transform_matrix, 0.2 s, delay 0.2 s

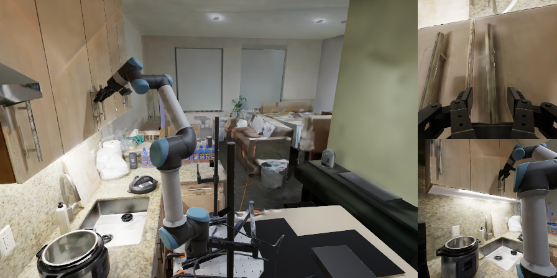R 501 -281 917, 75 -16 -64, 21 98 1, 42. Camera 91 998 1042, -14 -95 -28, -99 15 0
matrix: -0.626 0.211 0.751 0.501 0.139 0.978 -0.159 -0.281 -0.767 0.005 -0.641 0.917; gripper: 0.042

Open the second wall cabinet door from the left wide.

matrix: -0.625 0.213 0.751 0.502 0.141 0.977 -0.161 -0.279 -0.768 0.005 -0.641 0.918; gripper: 0.000
